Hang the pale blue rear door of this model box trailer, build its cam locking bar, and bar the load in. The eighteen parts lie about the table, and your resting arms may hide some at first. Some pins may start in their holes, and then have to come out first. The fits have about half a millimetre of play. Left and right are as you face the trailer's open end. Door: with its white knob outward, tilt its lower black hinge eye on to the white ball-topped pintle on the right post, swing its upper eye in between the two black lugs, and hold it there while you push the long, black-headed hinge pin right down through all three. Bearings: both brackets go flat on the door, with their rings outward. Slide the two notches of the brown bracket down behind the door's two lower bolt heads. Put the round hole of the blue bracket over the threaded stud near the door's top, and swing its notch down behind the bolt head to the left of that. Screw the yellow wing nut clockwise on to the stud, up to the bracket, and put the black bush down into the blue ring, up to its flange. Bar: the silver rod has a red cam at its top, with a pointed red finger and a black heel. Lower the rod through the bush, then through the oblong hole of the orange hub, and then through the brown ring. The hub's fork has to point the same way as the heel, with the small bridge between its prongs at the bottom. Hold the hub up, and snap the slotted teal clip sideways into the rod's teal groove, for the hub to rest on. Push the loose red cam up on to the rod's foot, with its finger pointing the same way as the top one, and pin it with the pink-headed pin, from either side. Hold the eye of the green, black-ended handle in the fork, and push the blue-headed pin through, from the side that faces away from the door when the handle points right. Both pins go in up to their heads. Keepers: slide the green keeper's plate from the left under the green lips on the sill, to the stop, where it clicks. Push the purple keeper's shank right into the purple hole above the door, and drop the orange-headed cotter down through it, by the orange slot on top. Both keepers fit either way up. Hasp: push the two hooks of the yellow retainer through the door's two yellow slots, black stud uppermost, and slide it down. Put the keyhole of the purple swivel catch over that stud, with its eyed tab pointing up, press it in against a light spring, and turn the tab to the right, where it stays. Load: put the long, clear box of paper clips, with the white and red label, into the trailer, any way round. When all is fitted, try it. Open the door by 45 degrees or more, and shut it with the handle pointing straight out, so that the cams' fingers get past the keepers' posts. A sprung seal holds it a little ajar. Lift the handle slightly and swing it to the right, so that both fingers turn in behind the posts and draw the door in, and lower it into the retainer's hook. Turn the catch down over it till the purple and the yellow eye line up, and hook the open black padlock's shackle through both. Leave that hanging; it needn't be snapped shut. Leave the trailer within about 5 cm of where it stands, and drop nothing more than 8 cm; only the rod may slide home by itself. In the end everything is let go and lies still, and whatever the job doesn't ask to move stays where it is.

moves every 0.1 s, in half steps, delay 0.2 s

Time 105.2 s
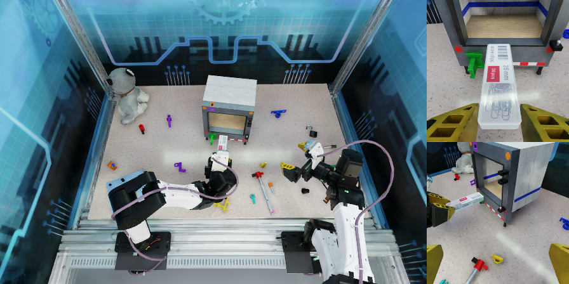C559 R563690351434531568571499570093 L503719363512536592599500487035

L511488521506504498500
L513482515506504496500
L511482509506504496500
L511482509506502496500
L508484507504502496500
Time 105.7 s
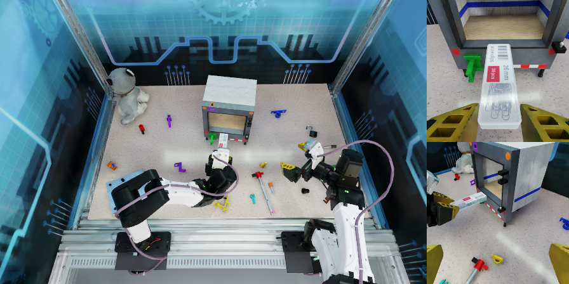C559 R563690351434531568571499570093 L503720365512536592599500487035

L508484507504502496500
L506486508
L504490506
L502494504
L502496500
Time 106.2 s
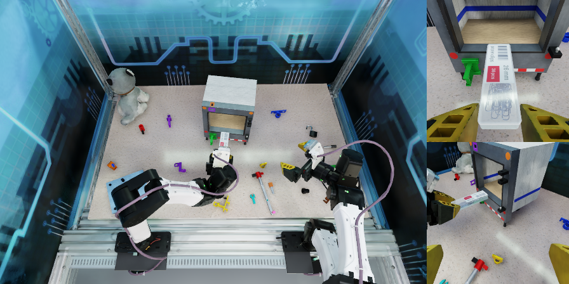C559 R563690351434531568571499570093 L504718366513535593599499486035

hold
hold
hold
L503500524
L507500550
L510502570
